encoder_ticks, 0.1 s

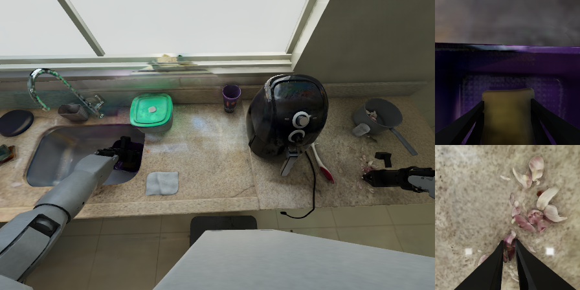R joints -9 -96 63 100 -94 -20 -4, 323 -613 14, 26 0 -96, 0 -100 0, 17. L joints 12 51 -40 -58 48 27 13, 513 546 -173, 40 -6 -92, -17 -98 -1, 58. Torso joints -146. Base. Head 0 65. Camera 164 61 736, 41 -2 -91, -1 -100 1
1947,953,2763,3182,978,1816,1998,17,2180,2629,1597,1387,2595,2358,2196,58,-146,0,0,2048,2048,2790

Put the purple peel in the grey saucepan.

1947,953,2763,3182,978,1816,1998,0,2180,2628,1597,1387,2594,2358,2198,19,-146,0,0,2048,2048,2790
